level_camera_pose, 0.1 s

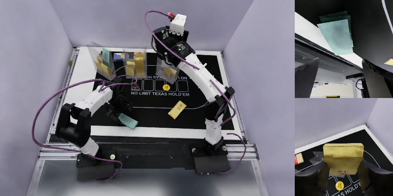R 161 553 619, 46 21 86, 89 -8 -46, 53. L -106 851 347, 13 99 -8, 63 -2 77, 86. Camera 933, 2 88 48, 100 -2 0
R540638405546521586589492454053 L473713337513599492563498577086

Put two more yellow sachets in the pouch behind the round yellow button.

R536641417549517585586504449035
